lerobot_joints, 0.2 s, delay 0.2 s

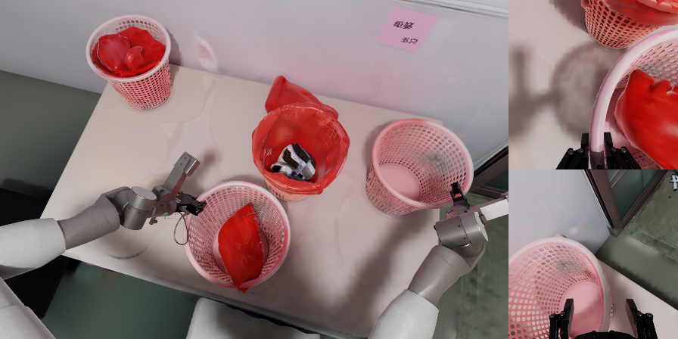R joints 27 4 24 -71 32 39 -35, 595 -463 324, 63 -35 -69, -72 -60 -35, 65. L joints -58 64 97 -97 -88 23 8, 429 245 248, 41 -36 -84, -40 -90 19, 18. Camera 153 9 1256, 38 10 -92, 25 -97 0
{"right_j1.pos": 27.5, "right_j2.pos": 4.0, "right_j3.pos": 23.7, "right_j4.pos": -71.2, "right_j5.pos": 32.5, "right_j6.pos": 39.4, "right_j7.pos": -34.8, "right_grip.pos": 93, "left_j1.pos": -57.5, "left_j2.pos": 64.2, "left_j3.pos": 97.3, "left_j4.pos": -97.1, "left_j5.pos": -88.5, "left_j6.pos": 23.1, "left_j7.pos": 7.6, "left_grip.pos": 25}

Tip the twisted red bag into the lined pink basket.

{"right_j1.pos": 27.5, "right_j2.pos": 4.0, "right_j3.pos": 23.7, "right_j4.pos": -71.2, "right_j5.pos": 32.5, "right_j6.pos": 39.4, "right_j7.pos": -34.8, "right_grip.pos": 93, "left_j1.pos": -62.3, "left_j2.pos": 69.3, "left_j3.pos": 95.4, "left_j4.pos": -111.3, "left_j5.pos": -87.1, "left_j6.pos": 28.9, "left_j7.pos": 23.1, "left_grip.pos": 0}
